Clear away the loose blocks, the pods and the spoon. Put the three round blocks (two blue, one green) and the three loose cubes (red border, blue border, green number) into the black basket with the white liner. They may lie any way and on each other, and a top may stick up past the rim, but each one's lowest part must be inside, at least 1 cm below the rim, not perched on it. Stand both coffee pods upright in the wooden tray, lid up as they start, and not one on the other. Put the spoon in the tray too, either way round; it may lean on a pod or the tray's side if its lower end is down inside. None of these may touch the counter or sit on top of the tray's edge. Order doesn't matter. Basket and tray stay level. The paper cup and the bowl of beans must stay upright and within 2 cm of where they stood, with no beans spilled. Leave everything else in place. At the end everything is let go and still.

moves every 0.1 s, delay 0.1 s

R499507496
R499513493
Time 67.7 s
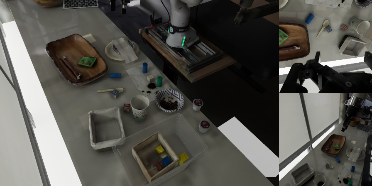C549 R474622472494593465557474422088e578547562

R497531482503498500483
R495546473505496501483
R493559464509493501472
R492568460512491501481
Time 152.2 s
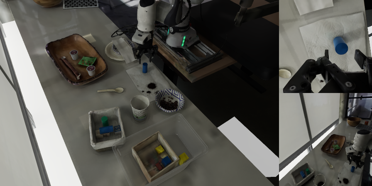C549 R506702482498600499597502524057e550545536

R499524500
R498514499
R498507499
R498503499
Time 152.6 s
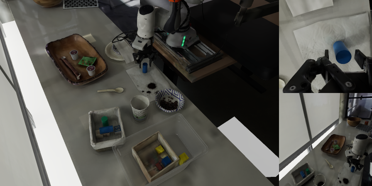C549 R507709483499600500597501524057e542547527

hold
R499500500500500500460
R500500500500500500460
R500500500500499500460
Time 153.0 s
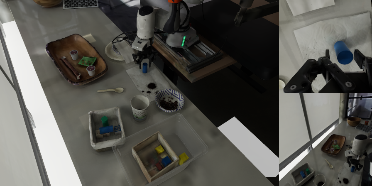C549 R506710483499600500597501524050e541548526

R501500500500499500460
R501500500500499500464
R501500500500499500471
R501500500500499500471
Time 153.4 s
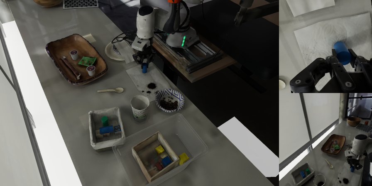C549 R506710483499600501597501524029e541547526

R501492498500499500471
R500483497
R496466482
R492450469501499500490
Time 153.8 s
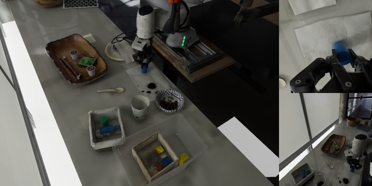C549 R506709482499600500597501525029e542547527

R487444448500498501490
R484445433500497502490
R484453424500497502490
R484462420500496501490
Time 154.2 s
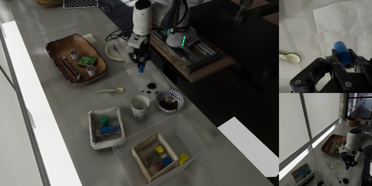C549 R500695467496600499596504529029e548545531

R482468419501496501490
R479473419501495501490
R478476417502495501490
R478478415502494502490
